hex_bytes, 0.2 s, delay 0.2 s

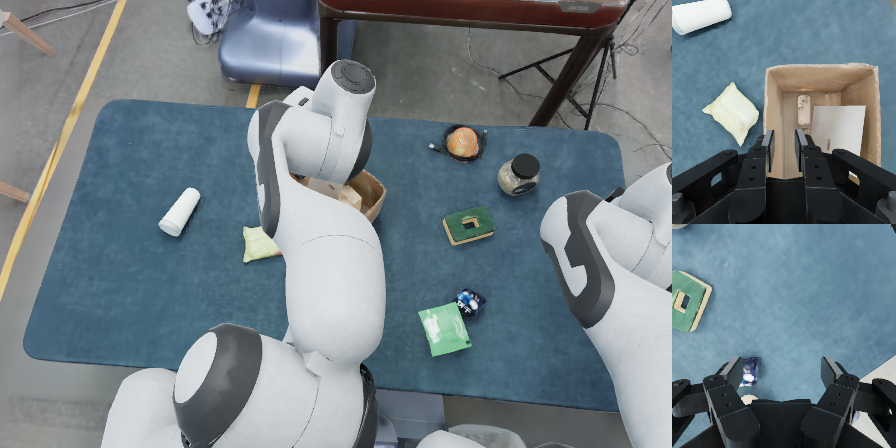R 453 848 288, -1 100 0, 70 1 -71, 70. L -54 868 507, -26 96 8, 60 10 79, 20. Camera 1087, 1 92 40, 100 -1 0

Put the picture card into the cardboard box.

8008008008008008002CA8DB6DB7FD800800800C4E
